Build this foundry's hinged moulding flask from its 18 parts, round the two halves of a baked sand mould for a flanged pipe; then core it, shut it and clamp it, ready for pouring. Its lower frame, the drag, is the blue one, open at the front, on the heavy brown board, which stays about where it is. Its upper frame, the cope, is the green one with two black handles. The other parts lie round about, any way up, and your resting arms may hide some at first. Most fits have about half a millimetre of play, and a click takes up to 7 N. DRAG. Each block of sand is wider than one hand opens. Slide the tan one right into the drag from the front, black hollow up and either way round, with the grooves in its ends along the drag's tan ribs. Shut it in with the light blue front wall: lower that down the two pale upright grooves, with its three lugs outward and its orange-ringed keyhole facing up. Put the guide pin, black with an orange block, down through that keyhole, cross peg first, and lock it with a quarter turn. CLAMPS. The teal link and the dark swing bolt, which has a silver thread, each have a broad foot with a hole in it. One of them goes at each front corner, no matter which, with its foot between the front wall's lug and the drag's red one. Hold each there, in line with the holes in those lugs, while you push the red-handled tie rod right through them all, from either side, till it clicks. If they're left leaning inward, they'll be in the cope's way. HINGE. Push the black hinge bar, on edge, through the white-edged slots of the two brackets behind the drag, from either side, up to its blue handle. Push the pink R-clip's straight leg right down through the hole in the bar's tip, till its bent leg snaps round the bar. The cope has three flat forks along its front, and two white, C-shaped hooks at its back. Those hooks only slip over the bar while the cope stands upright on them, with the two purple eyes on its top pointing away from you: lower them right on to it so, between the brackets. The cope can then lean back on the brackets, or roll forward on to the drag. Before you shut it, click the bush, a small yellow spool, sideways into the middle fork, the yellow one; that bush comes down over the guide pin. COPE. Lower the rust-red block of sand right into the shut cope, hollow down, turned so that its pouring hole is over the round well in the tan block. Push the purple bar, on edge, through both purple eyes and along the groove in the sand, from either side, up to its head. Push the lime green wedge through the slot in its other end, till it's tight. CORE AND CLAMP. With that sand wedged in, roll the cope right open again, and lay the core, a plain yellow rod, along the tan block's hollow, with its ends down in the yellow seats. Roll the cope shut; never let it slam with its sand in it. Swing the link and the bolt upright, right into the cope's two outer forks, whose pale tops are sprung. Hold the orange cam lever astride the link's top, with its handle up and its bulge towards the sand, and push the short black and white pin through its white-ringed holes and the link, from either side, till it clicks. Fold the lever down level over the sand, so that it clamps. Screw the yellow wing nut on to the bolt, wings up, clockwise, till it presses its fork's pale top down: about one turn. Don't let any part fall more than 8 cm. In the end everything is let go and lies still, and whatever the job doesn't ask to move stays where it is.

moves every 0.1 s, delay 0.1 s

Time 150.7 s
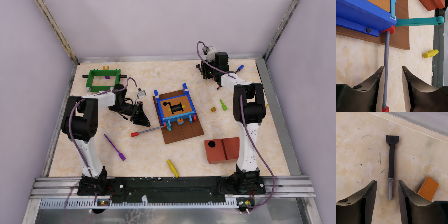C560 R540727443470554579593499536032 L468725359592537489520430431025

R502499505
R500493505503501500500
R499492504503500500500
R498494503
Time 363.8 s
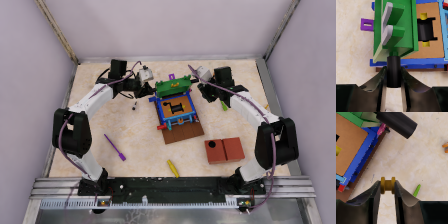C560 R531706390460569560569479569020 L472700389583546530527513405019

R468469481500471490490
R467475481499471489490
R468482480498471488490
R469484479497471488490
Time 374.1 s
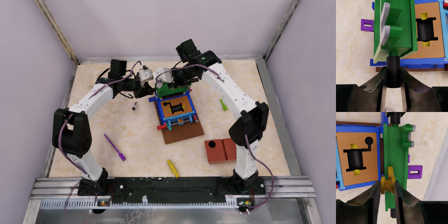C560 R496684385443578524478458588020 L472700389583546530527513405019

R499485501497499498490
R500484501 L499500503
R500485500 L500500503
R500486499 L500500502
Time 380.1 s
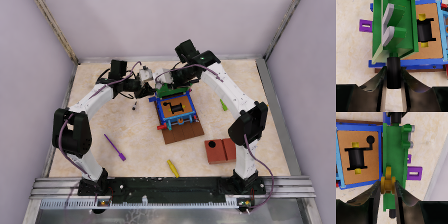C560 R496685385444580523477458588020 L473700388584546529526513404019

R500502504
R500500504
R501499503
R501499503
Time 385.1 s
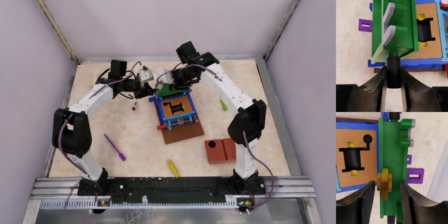C560 R497688388443579524478458588037 L472700388584546529526513404019

R504487494
R502490495
R501488497
R501488498
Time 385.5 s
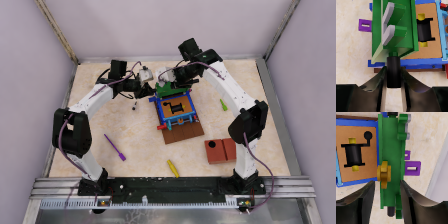C560 R499686387444580523478459588037 L472700388584546529526513404019

R500488498
R500490499
R500492499
R500494499
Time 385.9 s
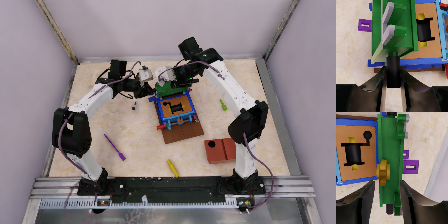C560 R499684387444579523477458588037 L472700388584546529526513404019

R500494499
R500496499
R500497499
R500497499
R500497500
R500497499
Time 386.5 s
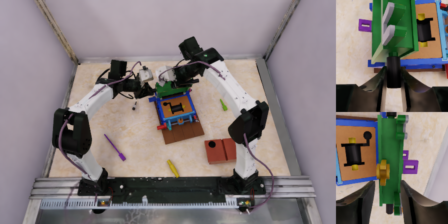C560 R499683387443579523477458588037 L472700388584546529526513404019

hold
hold
hold
hold
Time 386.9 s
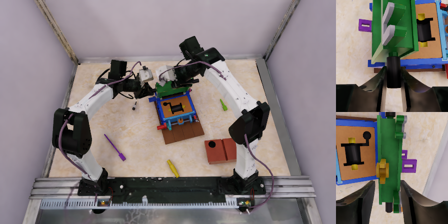C560 R499682386443579524477457587038 L472700388584546529526513404019

R499502501
R499502501
R499502501
R500502501
R500502501
R499502501
R509502491498508501540
R519501482496515502540
R529503474495522503531
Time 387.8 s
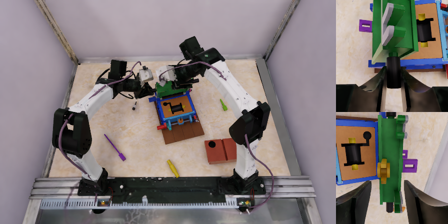C560 R500684385443579523478459588062 L472700388584546529526513404019

R533497474496527504505
R533499478498530505500
R533506482497532505500
R534514483496533504500
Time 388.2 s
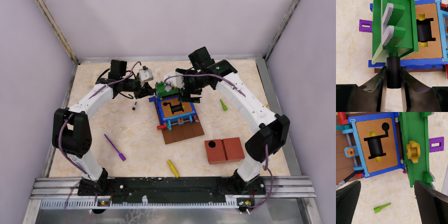C560 R508683373446579529497464593080 L472700388584546529526513404019

R534517484495533504500
R535517484495533504500
R535516484496533504500
R535516483496533504500
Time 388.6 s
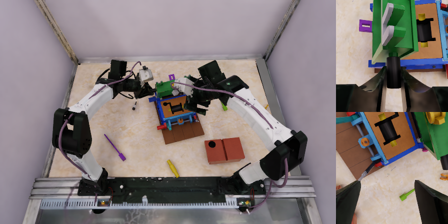C560 R518688364452579538523470593080 L472700388584546529526513404019

R535518483496533504500
R535519482495533504500
R536520482495534504500
R536520481494533503500
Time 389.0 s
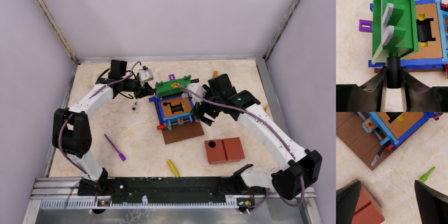C560 R528692356459580545547476585080 L472700388584546529526513404019

R536521480494533503500
R537521479494533503500
R538523477493533502500
R539525475492533502500
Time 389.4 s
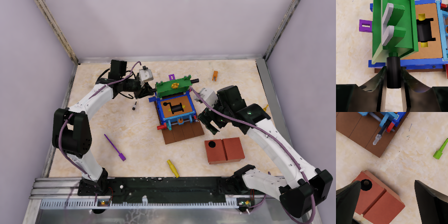C560 R536696348467580551569483570080 L472700388584546529526513404019

R539526472491533502500
R540529470490533501500
R540530469490532501500
R530524479491524499500
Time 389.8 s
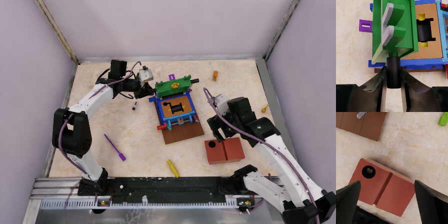C560 R546700340477581554586491550080 L472700388584546529526513404019

R529526480491523499500
R526525481491521499500
R527528480491521499500
R525526480492519498500
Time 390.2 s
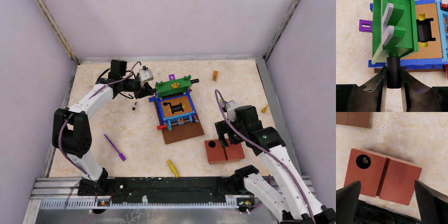C560 R553705335484583554594496533080 L472700388584546529526513404019

R521522484493516498500
R519520487494514498500
R517520489493512497500
R515518490494510497500
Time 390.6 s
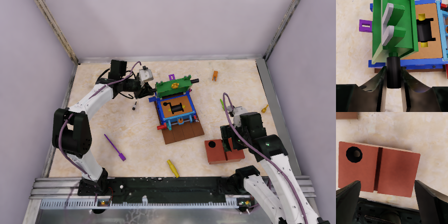C560 R558709331490584554598499520080 L472700388584546529526513404019

R512516491494509498500
R513515492494509498500
R512515491494509498500
R511515491494508498500
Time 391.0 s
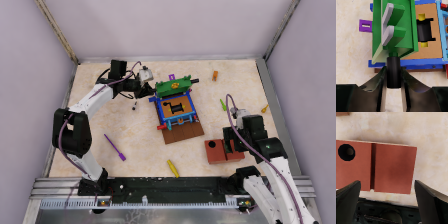C560 R560711329493584553599499515080 L472700388584546529526513404019

R509513492495506498500
R508511494495505498500
R506510496495504498500
R505510496495504498500
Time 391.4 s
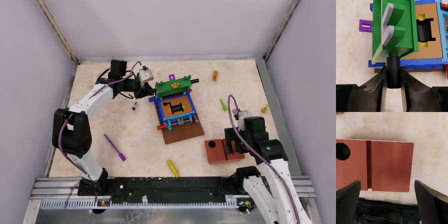C560 R562712328494585553599499512080 L472700388584546529526513404019

R505510496495503498500
R505510496495503498500
R504509497496503498500
R504506498497503498500
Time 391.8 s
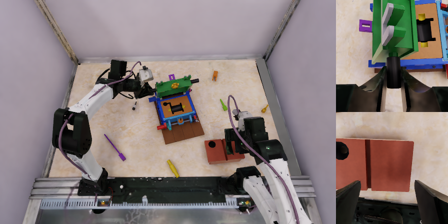C560 R562713328495586552599499511080 L472700388584546529526513404019

R503503499498502498500
R502501500
hold
hold
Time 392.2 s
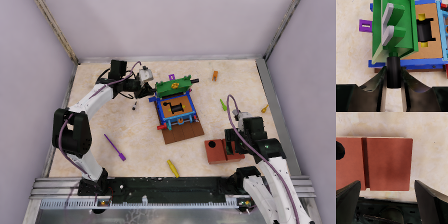C560 R563715327497587549600498508080 L472700388584546529526513404019

hold
L503502494506500502500
L505503489513500504500
L505506483519499505500
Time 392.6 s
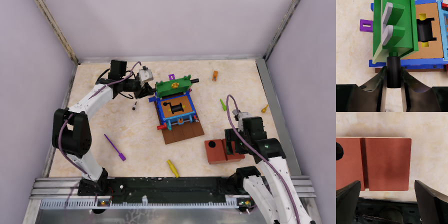C560 R563715327498587549600498508080 L472701387584546530526515405019

L507505483523500505500
L505504489526500505500
L504504495528499506500
L504504498529499506500
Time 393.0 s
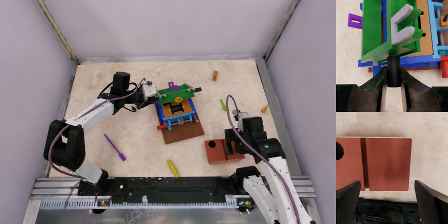C560 R563715327498587549600498508080 L475705378582545536524530408019

L503503499530499506500
L502503501531498505500
L502502502532498505500
L502501503532498504500
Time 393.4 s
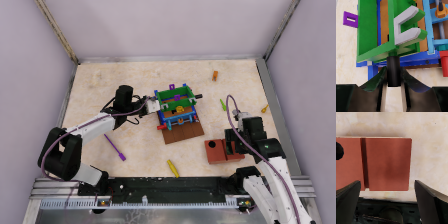C560 R563715327498587549600498508080 L476711372579542543520550415019

L502498505533498504500
L502496507534498504500
L502495507534498504500
L501492509527498502500
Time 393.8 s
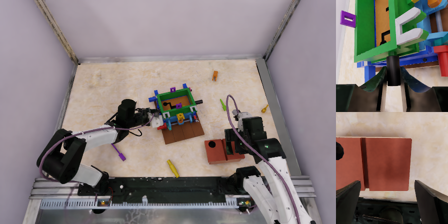C560 R563715327498587549600498508080 L477717369577536552516568429019

L501493510524498501500
L502494510522498501500
L503494508522499501500
L502495508521498501500
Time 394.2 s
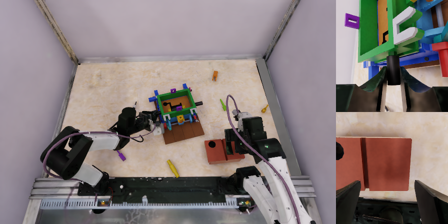C560 R563715327498587549600498508080 L477720368576530557512580442019

L501491509518498500500
L501493507516498500500
L501496505515499501500
L500496505513499501500
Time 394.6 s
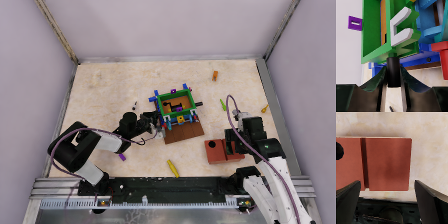C560 R563715327498587549600498508080 L477720368576524560512586451019

L500498504513499501500
L500501502513499501500
L500501502511499501500
L499500502509499501500
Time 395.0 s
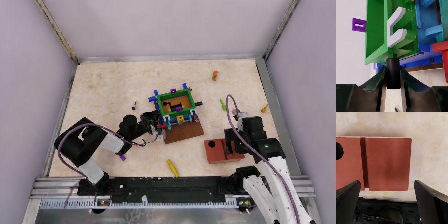C560 R563715327498587549600498508080 L478721369576519563511591459019

L498500501505499501500
L499500501504499501500
L499500501503499500500
L499501501503500500500
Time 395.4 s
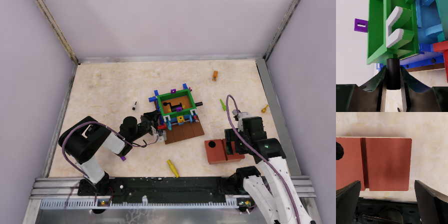C560 R563715327498587549600498508080 L478721369575517563510592462019

L499501500
L500500500
hold
hold
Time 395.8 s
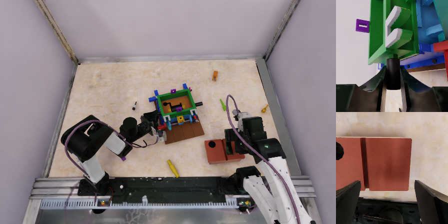C560 R563715327498587549600498508080 L478721369575516564511593465019

hold
L500501500500500500521
L500501500500500501521
L499502500499500501516
